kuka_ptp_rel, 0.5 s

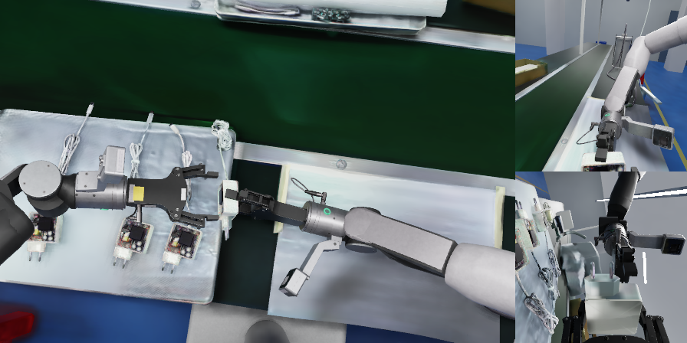R joints 54 33 -109 -86 -37 -19 -48, 309 120 168, 8 97 21, 15 -22 96, 59. L joints -36 85 72 -107 -66 -19 -53, 307 152 198, 13 -96 -25, -98 -16 12, 69. Camera 193 56 981, 21 3 -98, 13 -99 0

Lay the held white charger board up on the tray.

R: GRIP(17.9)
L: PTP_REL {A1 -0.05, A2 -2.56, A3 0.02, A4 -1.04, A5 1.72, A6 1.77, A7 3.19}
L: GRIP(70.4)
